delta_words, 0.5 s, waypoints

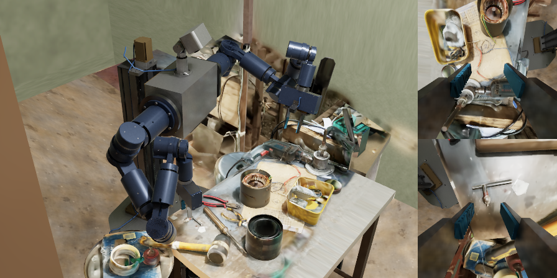R -84 1230 1323, 0 100 8, 54 7 -84, 40. L 337 1055 1624, -21 94 -28, -80 0 60, 51. Base. Head 5 58. Camera 1295, 0 56 83, 100 0 0

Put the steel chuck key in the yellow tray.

R left 1 down 11 away 1 ccw 1 close 6 L right 0 close 1 B500500500
